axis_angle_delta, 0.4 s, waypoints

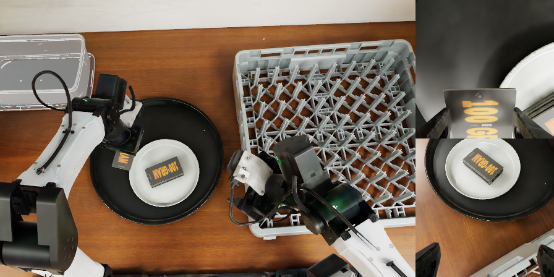R 201 -69 192, 30 60 -74, 89 -45 0, 78. L 346 206 83, 14 -1 -99, -28 -96 -3, 49. Camera 23 -7 900, 37 1 -93, -3 -100 -2

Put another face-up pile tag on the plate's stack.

right position: 0.0 0.0 0.0; gripper: 7.8
left position: -3.4 -8.9 0.5; rotation: 0.09 0.00 -1.00 42.5; gripper: 4.6
